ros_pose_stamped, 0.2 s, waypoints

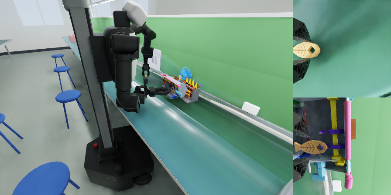R 361 -23 114, 99 -11 -3, -11 -99 -1, 40. L 336 591 11, 6 25 -97, -96 27 0, 33. Camera -78 -940 647, 23 83 -51, 96 -27 0
right_pose: {position: {x: 0.3607, y: -0.0232, z: 0.1137}, orientation: {x: 0.716, y: -0.042, z: 0.696, w: 0.036}}
right_gripper: {position: 0.0404}
left_pose: {position: {x: 0.3358, y: 0.5908, z: 0.0113}, orientation: {x: -0.601, y: 0.789, z: 0.081, w: 0.102}}
left_gripper: {position: 0.0328}

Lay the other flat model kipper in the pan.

right_pose: {position: {x: 0.3608, y: -0.0232, z: 0.1136}, orientation: {x: 0.716, y: -0.042, z: 0.696, w: 0.036}}
right_gripper: {position: 0.0409}
left_pose: {position: {x: 0.3369, y: 0.5914, z: 0.0228}, orientation: {x: -0.600, y: 0.789, z: 0.080, w: 0.104}}
left_gripper: {position: 0.0216}
